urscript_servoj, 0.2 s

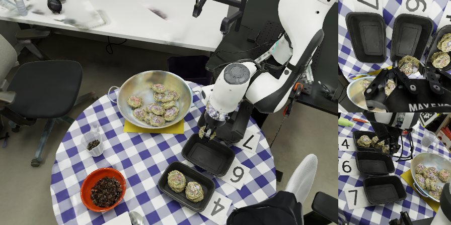R joints 8 37 -22 -124 14 159 64, 529 -172 149, -1 -12 -99, 100 6 -2, 53. Camera 1042 -60 958, -53 -28 -80, -47 88 0
servoj([0.1363, 0.6376, -0.3810, -2.1684, 0.2444, 2.7754, 1.1137])
rq_move(100)

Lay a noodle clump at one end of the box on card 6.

servoj([0.2428, 0.6741, -0.4220, -2.1694, 0.2419, 2.7920, 1.2531])
rq_move(214)
